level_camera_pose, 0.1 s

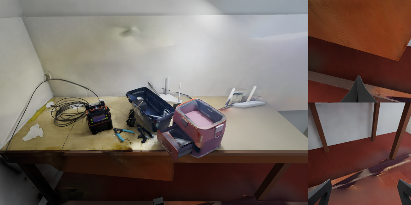R 279 838 179, 40 26 88, 91 -1 -41, 90. L 2 831 364, -21 34 92, 98 0 22, 0. Base. Head 0 33. Camera 688, 0 55 84, 100 1 0
R570710295540526588591499459090 L500708341479534592598500522000 B500500500 E500500

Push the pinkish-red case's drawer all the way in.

R570706295540526588591499458089 L500704341479534592597500522000
